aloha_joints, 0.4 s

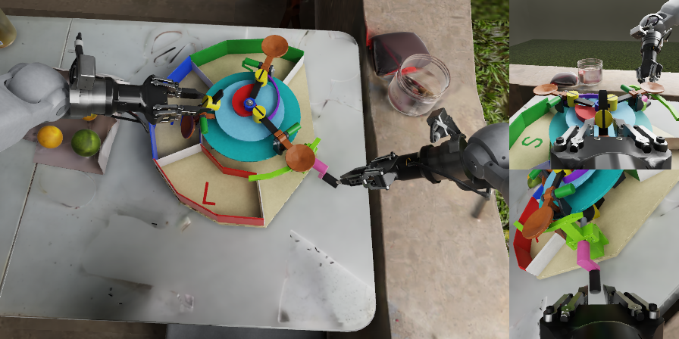R joints -131 -24 72 91 85 -24 -50, 443 -202 48, 5 74 -67, 71 -49 -50, 21. L joints 124 47 -58 -85 -100 -25 48, 547 83 162, 18 -91 -37, -98 -19 0, 26. Camera 122 -27 896, 37 1 -93, 4 -100 0
[2.156, 0.816, -1.019, -1.478, -1.740, -0.437, 0.845, 0.30, -2.286, -0.413, 1.250, 1.589, 1.488, -0.423, -0.869, 0.24]

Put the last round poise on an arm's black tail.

[2.032, 0.902, -0.978, -1.520, -1.692, -0.252, 0.781, 0.00, -2.286, -0.413, 1.250, 1.589, 1.488, -0.423, -0.869, 0.23]
